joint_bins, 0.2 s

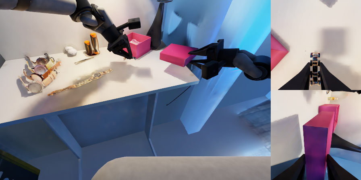R joints -33 92 -37 -132 -18 -18 -2, 495 -150 80, 62 70 -36, 24 27 93, 32. L joints -99 34 -99 -68 63 3 -60, 547 83 56, 2 -58 -82, -100 -3 0, 15. Torso joints 707. Base. Camera 64 62 348, 70 0 -72, 0 -100 0

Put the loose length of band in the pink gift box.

128 128 128 128 128 128 128 84 128 128 128 128 128 128 128 27 128 128 128 128
